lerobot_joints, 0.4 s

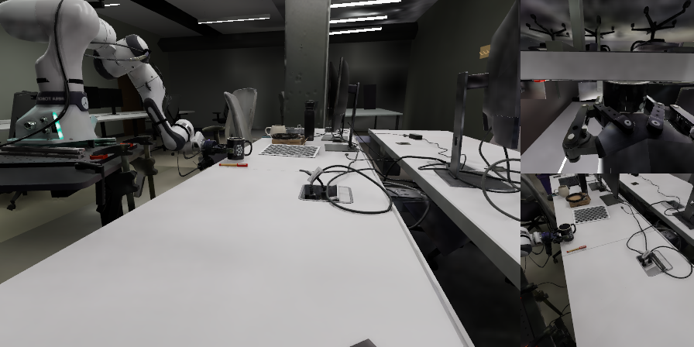R joints 84 87 -27 -76 -69 113 156, 510 435 53, 95 -31 -3, 31 95 -1, 83. Camera 507 -928 288, 8 96 -25, 100 -8 -1
{"j1.pos": 84.5, "j2.pos": 86.5, "j3.pos": -27.2, "j4.pos": -76.4, "j5.pos": -69.1, "j6.pos": 112.9, "j7.pos": 156.1, "grip.pos": 95}

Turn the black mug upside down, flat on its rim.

{"j1.pos": 83.8, "j2.pos": 89.3, "j3.pos": -27.6, "j4.pos": -72.7, "j5.pos": -68.5, "j6.pos": 111.4, "j7.pos": 155.5, "grip.pos": 49}
